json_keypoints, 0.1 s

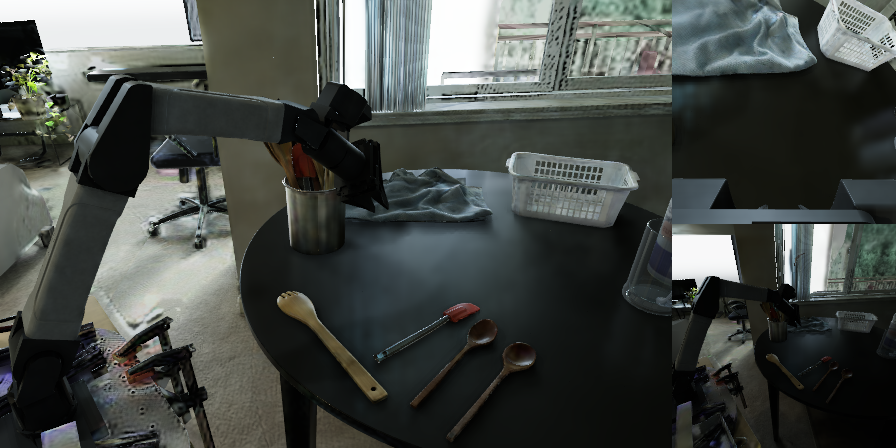R 573 -52 167, 78 3 -63, 36 -84 41, 26. Camera 25 -575 518, 58 68 -46, 76 -65 -2
{"arm": {"points": [480.0, -55.8, 242.3, 564.7, -32.6, 157.3, 581.5, -71.6, 176.1]}}

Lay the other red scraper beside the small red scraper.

{"arm": {"points": [463.7, -20.4, 276.0, 539.5, 38.3, 200.2, 564.8, 1.4, 210.9]}}
